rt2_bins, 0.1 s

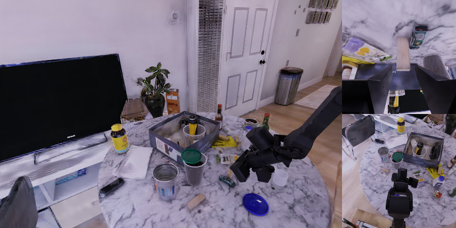R 382 66 80, 71 0 -71, 0 100 -1, 40. Camera 171 609 582, 66 -62 -43, -70 -71 -5

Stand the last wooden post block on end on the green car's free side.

0 122 130 142 129 130 129 17
